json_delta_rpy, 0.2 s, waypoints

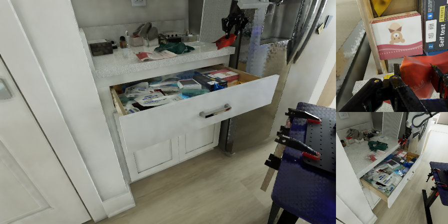R 553 -327 76, 16 -12 -98, 60 80 1, 44. Camera 236 605 194, 55 -66 -51, -79 -61 -6

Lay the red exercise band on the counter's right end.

{"arm": {"position": {"x": 36.6, "y": -34.1, "z": 4.1}, "rotation": {"roll": -0.5, "pitch": -0.1, "yaw": 3.1}, "grip": 0.04}}
